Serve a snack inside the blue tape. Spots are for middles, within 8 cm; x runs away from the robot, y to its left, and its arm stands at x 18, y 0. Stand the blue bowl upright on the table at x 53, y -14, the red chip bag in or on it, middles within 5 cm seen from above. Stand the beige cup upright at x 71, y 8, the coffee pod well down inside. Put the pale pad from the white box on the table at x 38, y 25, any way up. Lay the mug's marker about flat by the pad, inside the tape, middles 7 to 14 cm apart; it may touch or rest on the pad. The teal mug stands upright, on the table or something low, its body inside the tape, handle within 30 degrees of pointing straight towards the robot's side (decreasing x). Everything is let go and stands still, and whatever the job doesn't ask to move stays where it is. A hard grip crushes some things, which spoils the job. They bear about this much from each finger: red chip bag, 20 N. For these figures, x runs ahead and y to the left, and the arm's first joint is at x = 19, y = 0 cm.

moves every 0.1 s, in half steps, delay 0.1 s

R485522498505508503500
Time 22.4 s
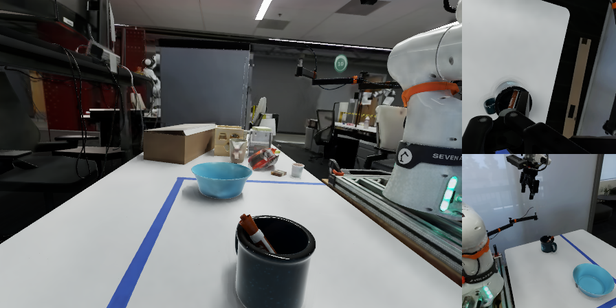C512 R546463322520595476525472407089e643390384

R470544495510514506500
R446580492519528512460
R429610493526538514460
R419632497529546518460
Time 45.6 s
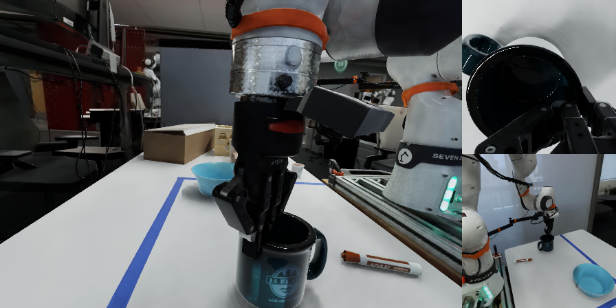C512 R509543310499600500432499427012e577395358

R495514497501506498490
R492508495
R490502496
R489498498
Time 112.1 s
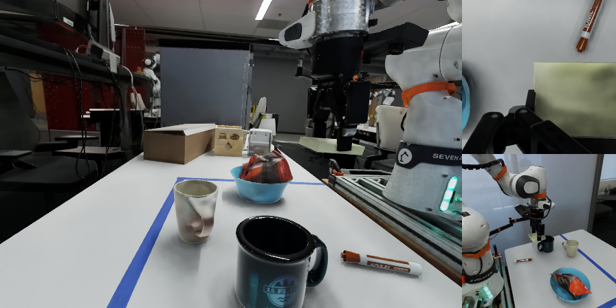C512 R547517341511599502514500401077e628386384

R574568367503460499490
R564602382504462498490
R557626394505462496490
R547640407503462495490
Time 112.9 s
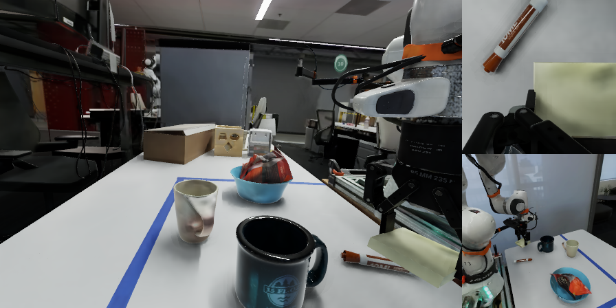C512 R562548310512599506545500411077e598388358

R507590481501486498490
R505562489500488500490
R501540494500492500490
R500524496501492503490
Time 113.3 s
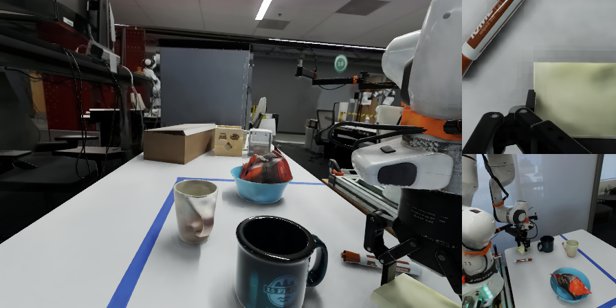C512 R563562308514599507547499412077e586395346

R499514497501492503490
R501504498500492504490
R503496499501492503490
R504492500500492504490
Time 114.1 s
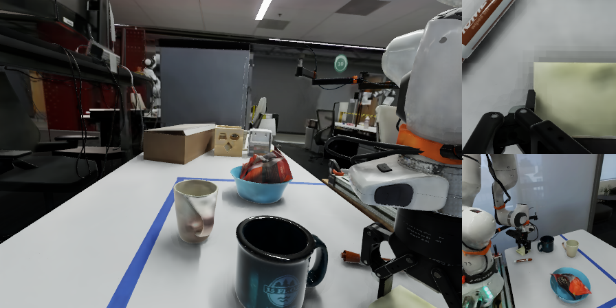C512 R562564308513599507549500413077e583398343

R503492499
R503492502
R505492503
R505492503
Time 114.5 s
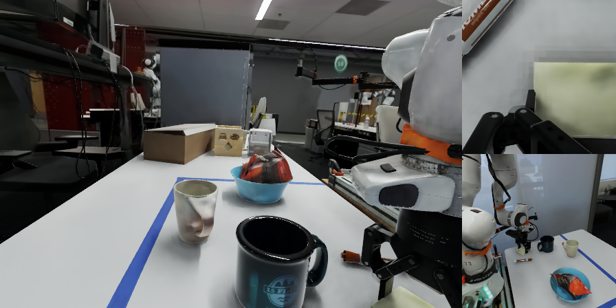C512 R562564307512599507550500414077e583398343

R505492503
R505492503
R503492502499500502514
R503494502499500502512
R502494501500500500512
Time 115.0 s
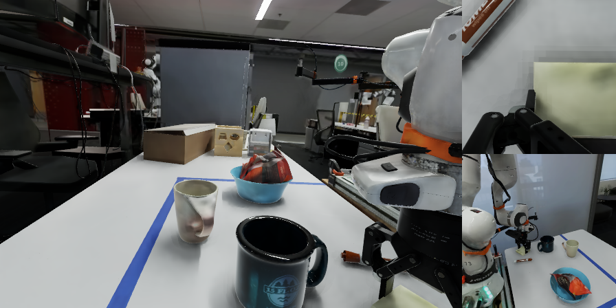C512 R562564308512599507551500414083e584397344

R502496501500500500506
hold
hold
hold
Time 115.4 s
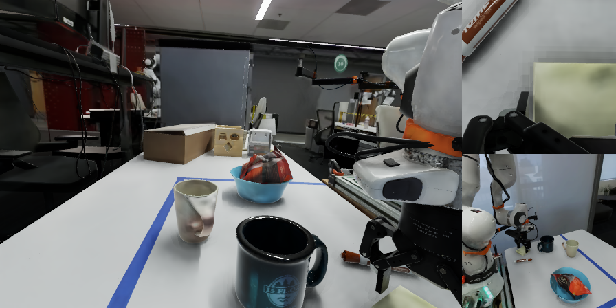C512 R563563308512599507551500414089e584397345

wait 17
R498476499
R498448499
R494410501
R492374502
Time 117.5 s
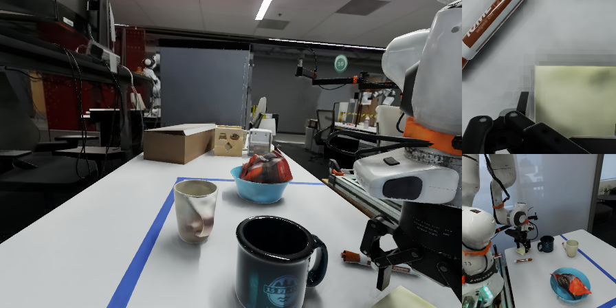C512 R563560308513599508551500414089e588394348

R487344509
R489326517
R496344521
R502370523493498503500
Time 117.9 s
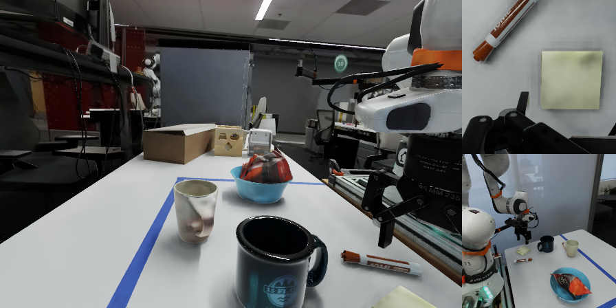C512 R559540308513599510550502413089e600387360

R512420519493498500500
R516458512493498500500
R516484508494498499500
R514496504495498497500
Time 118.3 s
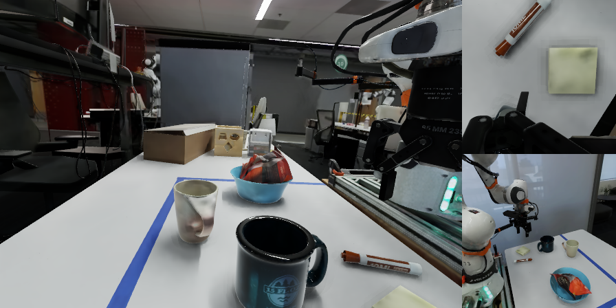C512 R559530310511599509549503413089e610385369

R513498501495498497500
R511496497495498497500
R508496498494498499500
R506494499
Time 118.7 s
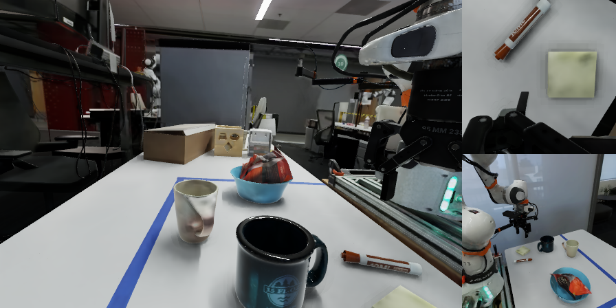C512 R560530311512599508550501413089e611384369

R503496499
hold
hold
hold
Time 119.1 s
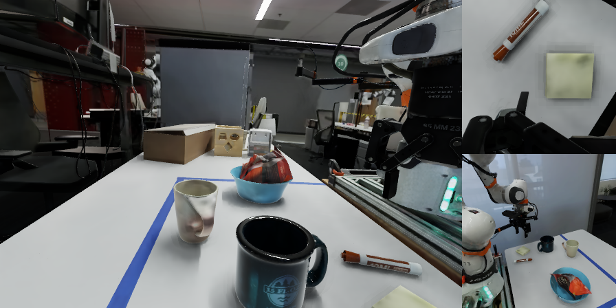C512 R560529311512599507550500414089e612384370

R500502496
R500502496
R500502496
R499502497
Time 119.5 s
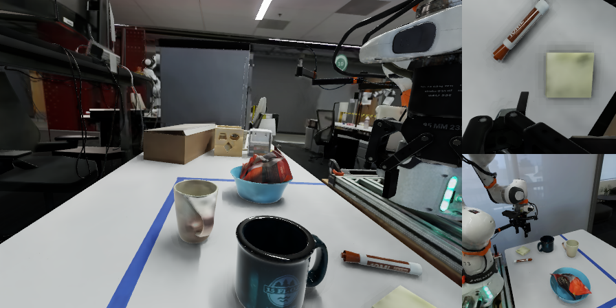C512 R560529311512599507550500413089e612384371

hold
hold
hold
hold
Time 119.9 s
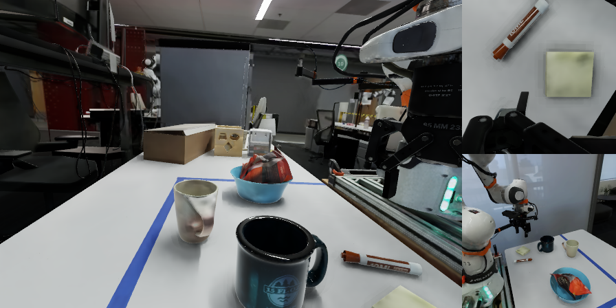C512 R560529311512599507550500414089e612384371

hold
hold
hold
hold
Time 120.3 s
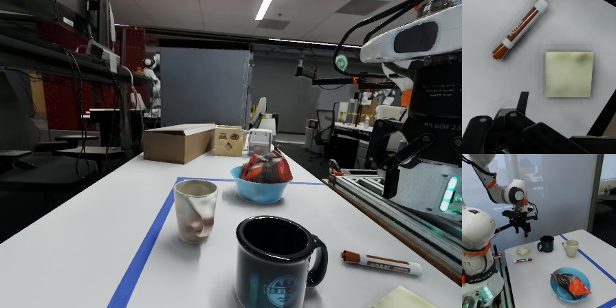C512 R560529311511599507550500414089e612384371

hold
hold
hold
hold
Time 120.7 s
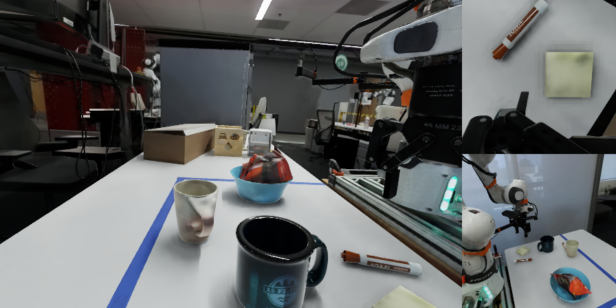C512 R560529311512599507550500414089e612384371

done
